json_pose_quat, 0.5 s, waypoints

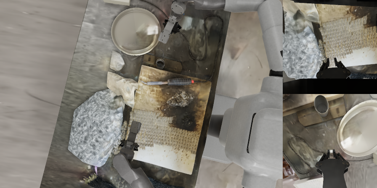R 395 -396 35, 3 17 -98, 98 -20 0, 13. L 449 187 52, -1 -19 -98, -100 5 0, 22. Camera 432 45 1312, 2 -8 -100, -97 -25 0
{"right": {"position": [0.395, -0.396, 0.035], "rotation": [0.055, -0.770, -0.632, -0.067], "gripper": 0.013}, "left": {"position": [0.449, 0.187, 0.052], "rotation": [0.069, 0.688, -0.720, 0.064], "gripper": 0.022}}

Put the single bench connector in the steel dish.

{"right": {"position": [0.500, -0.382, 0.033], "rotation": [0.058, -0.763, -0.640, -0.070], "gripper": 0.006}, "left": {"position": [0.422, 0.036, 0.052], "rotation": [0.061, 0.680, -0.728, 0.061], "gripper": 0.016}}
